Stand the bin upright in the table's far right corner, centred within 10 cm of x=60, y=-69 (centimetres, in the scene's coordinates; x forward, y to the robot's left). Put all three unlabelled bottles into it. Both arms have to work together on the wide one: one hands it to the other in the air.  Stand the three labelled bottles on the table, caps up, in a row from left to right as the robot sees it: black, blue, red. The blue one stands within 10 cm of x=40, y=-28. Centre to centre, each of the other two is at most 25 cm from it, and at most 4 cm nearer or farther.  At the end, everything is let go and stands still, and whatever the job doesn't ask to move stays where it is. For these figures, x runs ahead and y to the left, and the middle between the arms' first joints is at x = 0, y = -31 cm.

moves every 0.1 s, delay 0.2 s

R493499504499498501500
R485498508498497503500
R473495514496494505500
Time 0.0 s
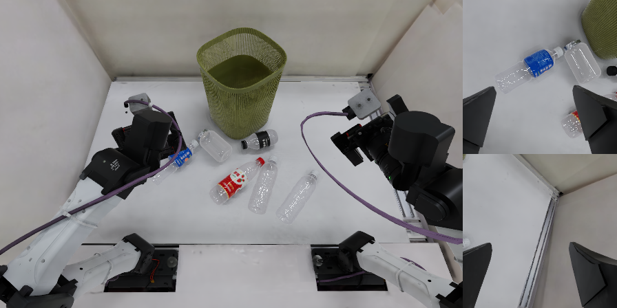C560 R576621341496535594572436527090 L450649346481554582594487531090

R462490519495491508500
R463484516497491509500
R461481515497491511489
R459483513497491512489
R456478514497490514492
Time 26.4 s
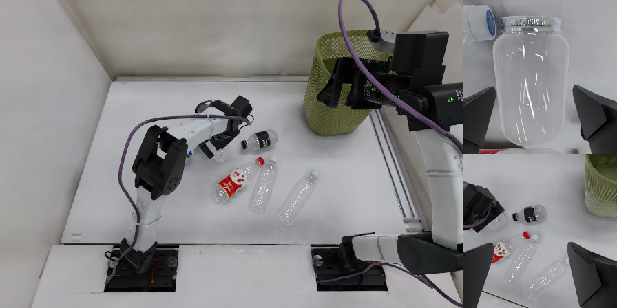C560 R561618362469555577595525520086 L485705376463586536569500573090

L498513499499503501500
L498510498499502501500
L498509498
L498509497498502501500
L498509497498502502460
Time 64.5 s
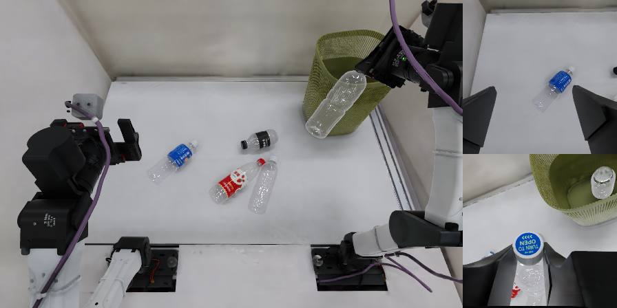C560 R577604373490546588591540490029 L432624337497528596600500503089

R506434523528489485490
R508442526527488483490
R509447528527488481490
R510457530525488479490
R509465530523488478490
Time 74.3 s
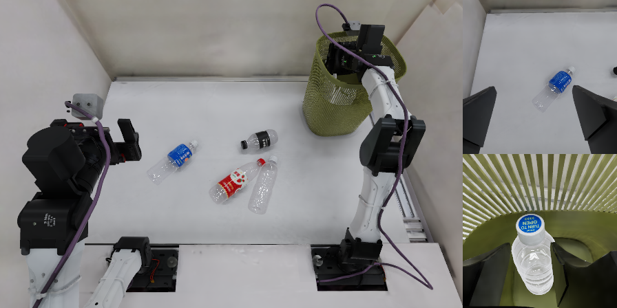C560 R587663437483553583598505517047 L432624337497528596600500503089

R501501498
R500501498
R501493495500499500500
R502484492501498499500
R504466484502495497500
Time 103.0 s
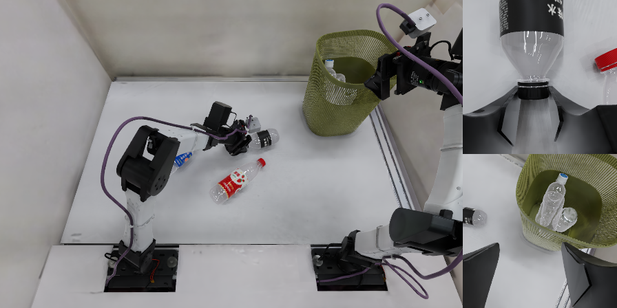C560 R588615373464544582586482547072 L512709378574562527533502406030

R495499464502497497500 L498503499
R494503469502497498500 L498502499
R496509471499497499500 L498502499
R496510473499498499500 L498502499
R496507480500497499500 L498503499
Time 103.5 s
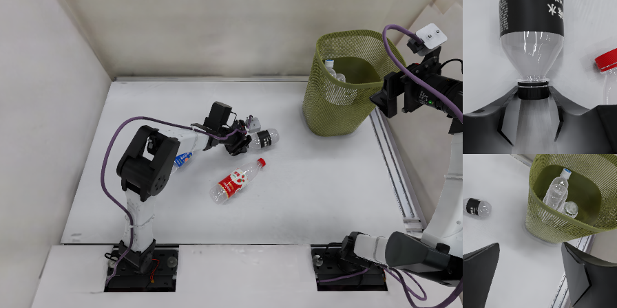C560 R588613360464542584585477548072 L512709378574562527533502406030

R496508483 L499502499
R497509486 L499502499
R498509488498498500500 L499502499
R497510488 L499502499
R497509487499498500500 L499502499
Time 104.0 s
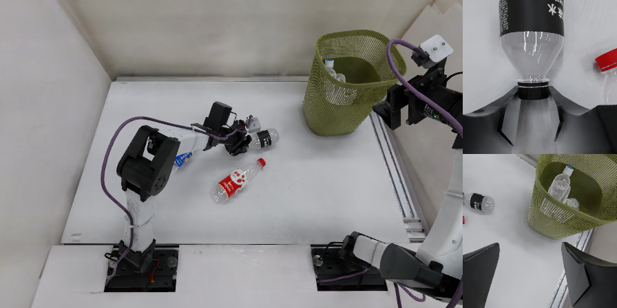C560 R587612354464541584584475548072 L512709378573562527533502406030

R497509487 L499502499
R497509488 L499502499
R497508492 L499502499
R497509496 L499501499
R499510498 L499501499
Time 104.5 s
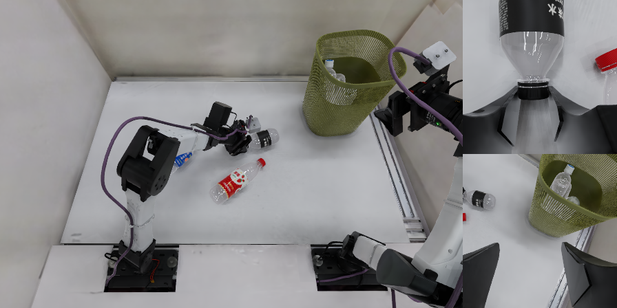C560 R586612349464540585584474548072 L512709378573562527533502406030

R499510498
R499510499
R499510499
R499509499
R499505499
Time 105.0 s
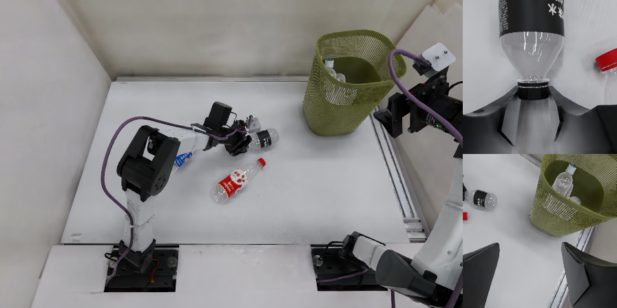C560 R586612349463540584583474549072 L512709378573562527533502406030

R500501498
hold
hold
hold
hold
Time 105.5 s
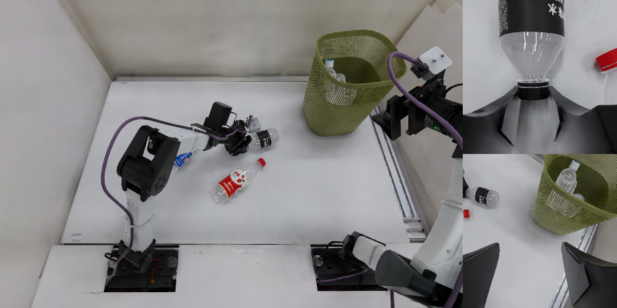C560 R586614349463541583583476550072 L512709378573562527533502406030

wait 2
L500492500
L500485500
L498477501
L497469501501501501490
L491461502503502505490
L485453504506503508490
L475446508509504513490
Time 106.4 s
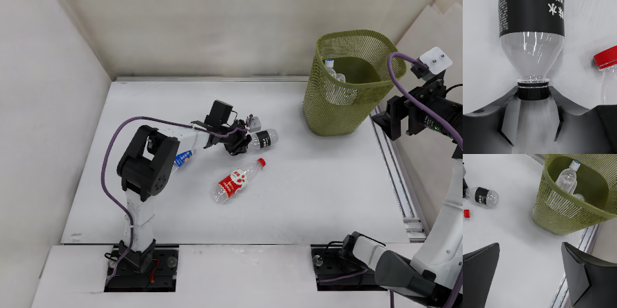C560 R586614349463541583583476550072 L511708378571566525533499406030

L468440512512506516490
L463438516513507519490
L459438519514508520490
L457440518514509520490
L456445516514510521490
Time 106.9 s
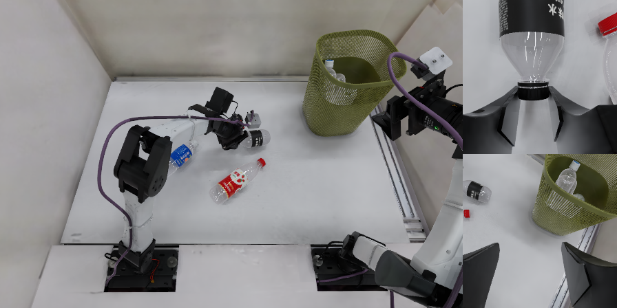C560 R586614349463541583583476550072 L500699379552582522527508404030

L455450515512510522490
L455453516512510522490
L456456517511510523490
L455464517509510523490
L455470516507509524490
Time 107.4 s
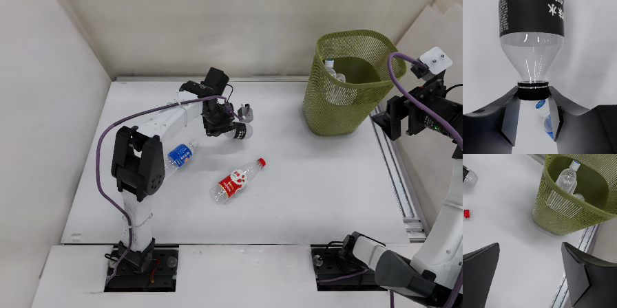C560 R586614349463541583583476550072 L485687383531592524514521403030

L454474516506509525490
L454473516506509525490
L455471516506509525490
L455471516506509524490
L455471516505509524490
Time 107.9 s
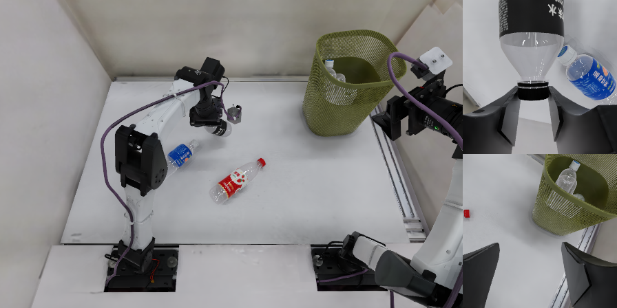C560 R586614349463541583583476550072 L468679387500597525494525403030

L456473516504509524490
L457474516504509525490
L458477515503509525490
L459478513502509525490
L461482512501508525490
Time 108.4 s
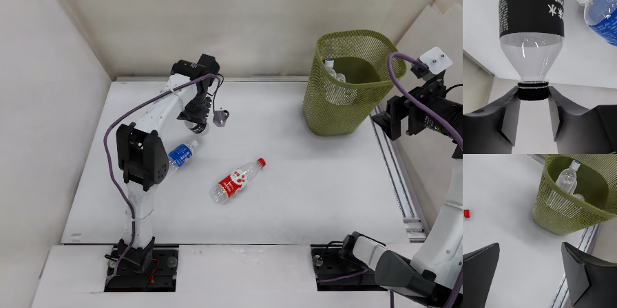C560 R586614349463541583583476550072 L454675390476594525478520404030

L462486511500507525490
L466494510498506524490
L469502507497505522490
L477510506498504516490
L484513505500503510490
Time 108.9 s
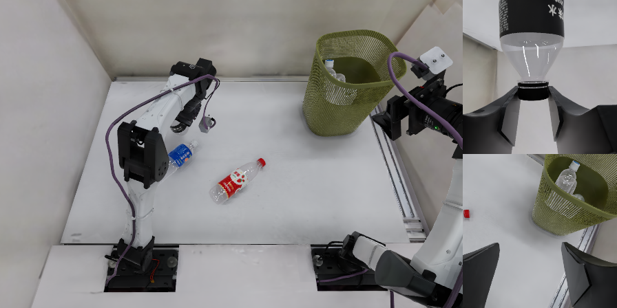C560 R586614349463541583583475550072 L442673393449583524465505407030

L491509508504502505490
L495505511506501502490
L496503511507500500490
L497503510507500499490
L497504509506500499490
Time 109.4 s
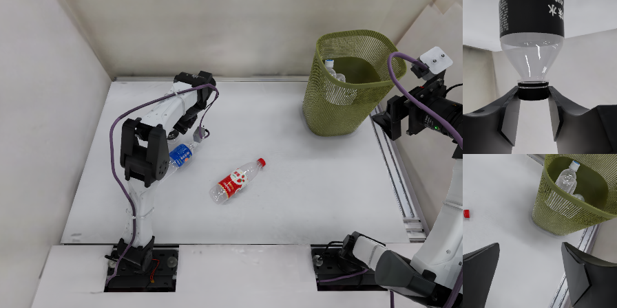C560 R586614349463541583583475550072 L438679392442579520462496408030

L497503508506500499490
L497503509506500499490
L497503508506500499490
L497501508506500499490
L498501507505499498490
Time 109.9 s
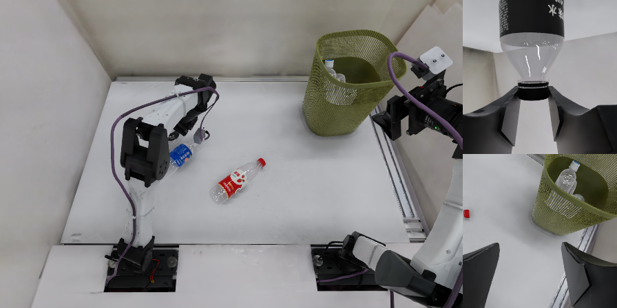C560 R586614349463541583583475550072 L438682392441578521462496408030

L499501506505499497490
L499501506504499496490
L499501506504499496490
L500501505504500496490
L500501504503500497490
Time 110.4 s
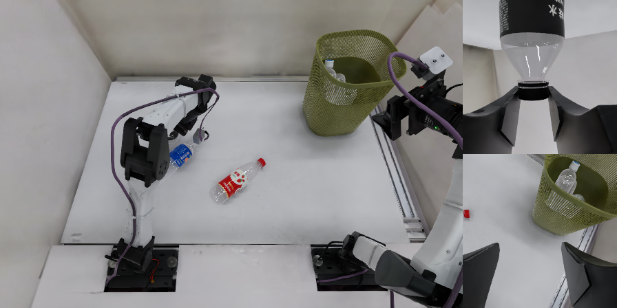C560 R586614349463541583583475550072 L437682393440577522462497408030

L501501502502500497490
L502500501501500496490
L502500500501500496490
L502500500501500496490
L503500499500500497490
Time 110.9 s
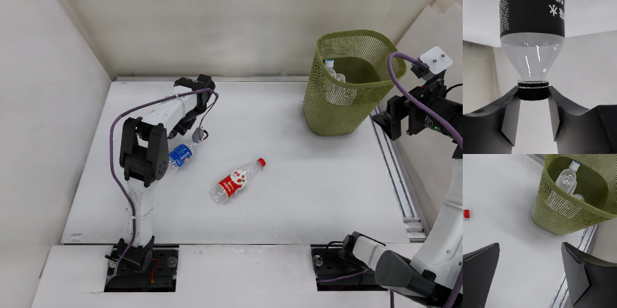C560 R586614349463541583583475550072 L437682394439576524462498408030

L503500499
L503500499
L503500499
L503500499
L503500500500500498539
L503500500500500498539
L503500500500500499536
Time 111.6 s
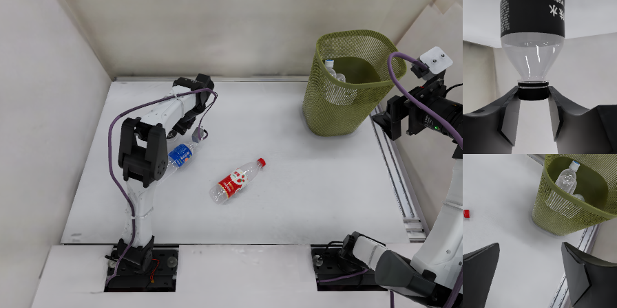C560 R586614349463541583583475550072 L436682394440576524462500407031

L497493501501500504500
L495491501502500506500
L495491501502500506500
L495491501502500506500
L498484500502500505500
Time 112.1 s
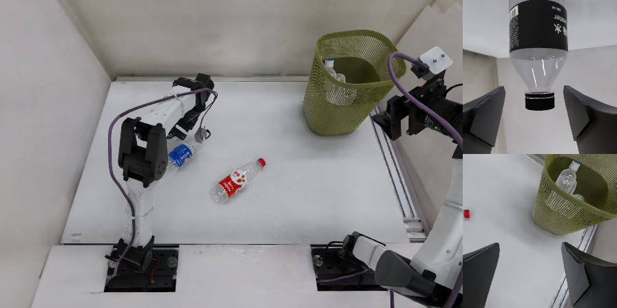C560 R586614349463541583583475550072 L439685394446581523462501408068

L502478498501500504500
L507471496
L511467495
L514473491500499501500
L513480487499498500500
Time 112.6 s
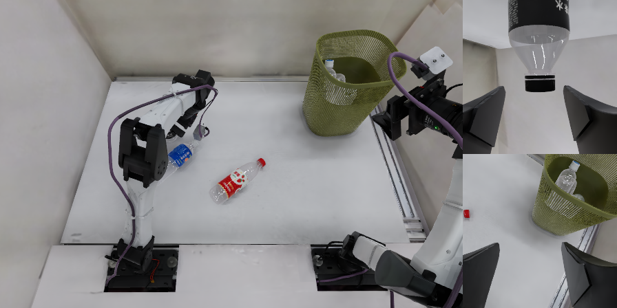C560 R586614349463541583583475550072 L439678394443578525462502408068

L513488483499496498500
L513492481499495497500
L519494477501493493505
L525494474502491490505
L532496468504487485511
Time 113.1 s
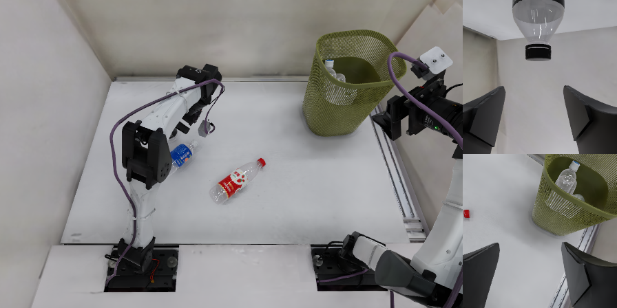C560 R586614349463541583583475550072 L443671391443578526463504407068

L537495464505484482508
L530496468505485484506
L530495466505484482507
L531495465505482481507
L526494468504484483505
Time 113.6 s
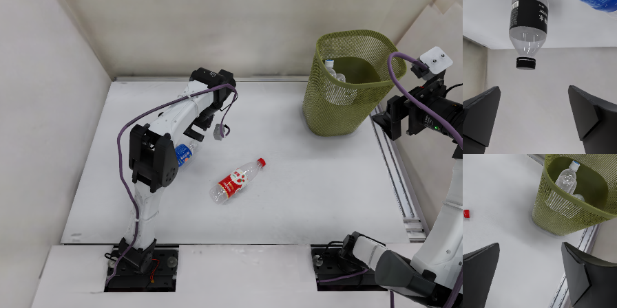C560 R586614349463541583583475550072 L455672381451584522476511403081

L531496465504483483500
L533498464503481482500
L528499468502483484500
L531500466502482483500
L533500464502480482500
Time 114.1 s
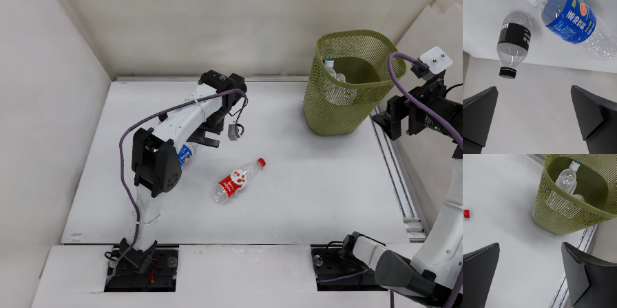C560 R586614349463541583583475550072 L466673372461590519496519402086

L529498468501482484500
L532500465500481484500
L534502463498480484500
L529502468498482486500
L533502466497481486500
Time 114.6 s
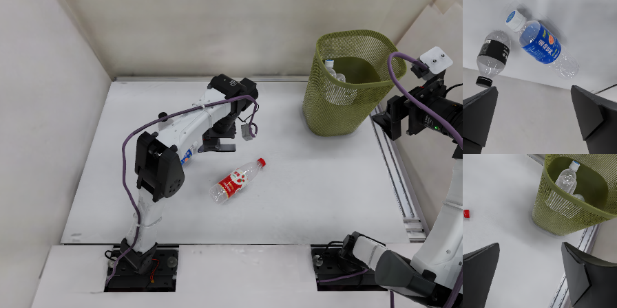C560 R586614349463541583583475550072 L475674364470594516514521403086

L535502465497479485500
L531501469497481487500
L535502468496480486500
L537502468495479487500
L534502472495481488500
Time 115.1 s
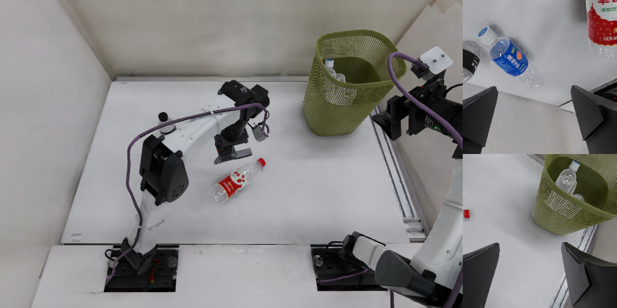C560 R586614349463541583583475550072 L486677354480597510537517409086

L534504474494482489500
L530509476493484492500
L526512479492485494500
L524513481492487495500
L518511485493490496500
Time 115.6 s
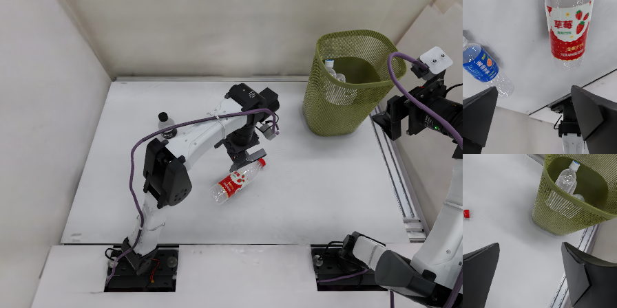C560 R586614349463541583583475550072 L495676347488599507553512416086

L516511487493492497500
L515510489493494497500
L515512489493494497500
L515513488493495498500
L514512488493495498500
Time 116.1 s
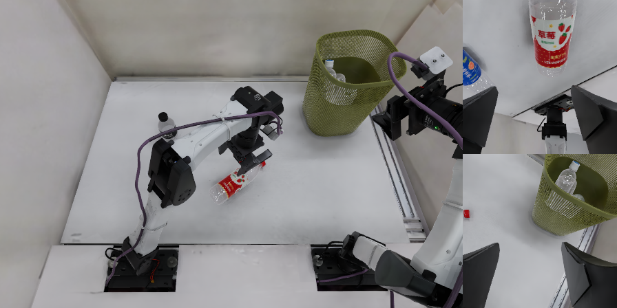C560 R586614349463541583583475550072 L499679345490599502561508421086

L515513489493495498500
L513511490494496498500
L511508492495497498500
L509506492496498498500
L509505493496498498500
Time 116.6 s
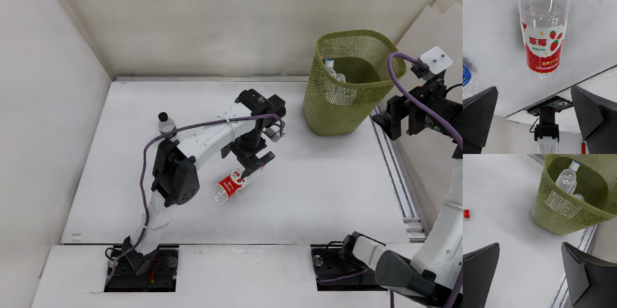C560 R586614349463541583583475550072 L501682343490599499564506423086

L508505493496498498500
L508505493496498498500
L507505494496499498500
L506504496497499498500
L503502498
